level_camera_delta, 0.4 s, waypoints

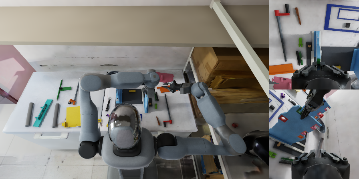R 218 913 659, -66 55 51, -8 -73 68, 15. L 95 945 596, 0 96 27, -100 0 -2, 8. Camera 1177, -1 83 56, 100 1 0

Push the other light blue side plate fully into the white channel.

R484545480489497498485 L500493499500500500511
